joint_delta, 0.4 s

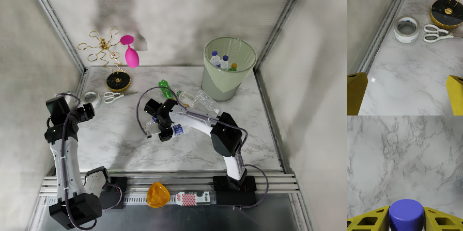R joints 57 115 95 -64 -6 -54, 218 38 96, -3 14 -99, 95 32 1, 28. L joints 23 52 55 -42 3 3, 273 403 251, 74 23 -63, 30 -96 0, 81. Camera -166 -6 965, 50 -1 -87, -1 -100 1

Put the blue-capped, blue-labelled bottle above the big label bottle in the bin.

R423392545454545503489 L500500500500500500501
